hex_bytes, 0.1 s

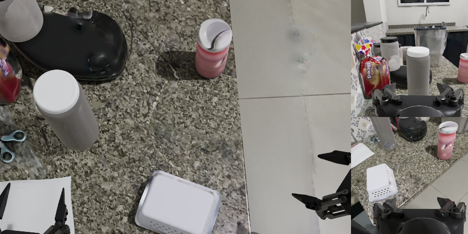R 232 919 204, -60 72 34, 59 12 80, 89. L -227 862 170, 9 28 96, 100 1 -9, 89. Camera 1072, 0 95 32, 100 0 0

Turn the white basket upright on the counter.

83278D89E84378E798000800800800800800800000
